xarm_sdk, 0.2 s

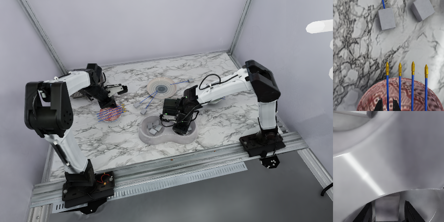R 148 -35 24, 8 8 -99, 79 -61 2, 37. L 344 254 80, 10 -35 -93, -98 -21 -3, 12. Camera -263 151 768, 58 -16 -80, -27 -96 0
right.set_servo_cartesian([147.5, -35.0, 24.0, 179.0, -6.4, 52.3])
right.set_gripper_position(335)
left.set_servo_cartesian([343.8, 253.9, 79.7, -178.1, -21.2, -78.8])
left.set_gripper_position(105)

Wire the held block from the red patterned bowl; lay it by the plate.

right.set_servo_cartesian([148.2, -33.0, 23.7, 179.0, -6.8, 52.1])
right.set_gripper_position(336)
left.set_servo_cartesian([345.0, 253.4, 66.3, -179.8, -20.0, -78.2])
left.set_gripper_position(100)
